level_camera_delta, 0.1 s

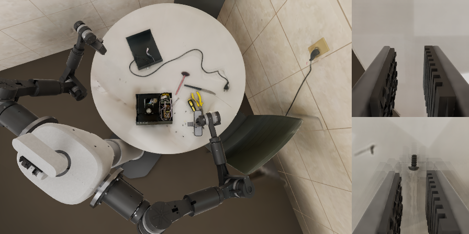R 125 1313 104, -1 100 0, -1 0 100, 13. L -477 1243 566, -1 100 1, 80 2 -59, 15. Camera 1338, 0 99 12, 100 0 0

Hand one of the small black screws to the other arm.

R500504500500499500499 L500500500500500500499
